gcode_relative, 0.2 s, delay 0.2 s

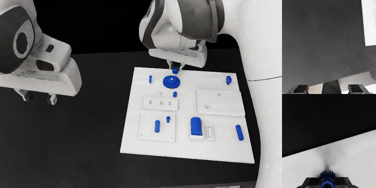R 651 -188 52, 0 -1 -100, -45 -89 1, 15. L 332 191 257, 0 0 -100, -26 -97 0, 43. Camera -121 3 710, 70 -6 -71, -8 -100 0

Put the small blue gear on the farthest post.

T1 G91 G1 X-0.4 Y0.2 Z0.2 A0.0 B0.0 C0.0 S0.0
T2 G91 G1 X0.0 Y0.0 Z0.0 A0.0 B0.0 C0.0 S43.3
